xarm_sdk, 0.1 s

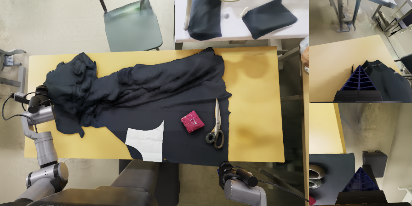R 29 -433 10, 0 0 -100, -100 0 0, 0. L 438 507 28, 53 51 -68, 85 -37 38, 0. Camera 299 -198 986, 7 9 -99, 1 -100 -9
right.set_servo_cartesian([29.0, -433.4, 10.1, -179.9, 0.0, -89.8])
right.set_gripper_position(0)
left.set_servo_cartesian([437.7, 507.2, 28.5, 150.7, -38.8, 85.7])
left.set_gripper_position(0)

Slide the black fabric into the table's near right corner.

right.set_servo_cartesian([36.0, -432.2, 5.8, -180.0, 0.2, -89.8])
left.set_servo_cartesian([433.5, 503.7, 18.2, 151.8, -38.0, 85.1])
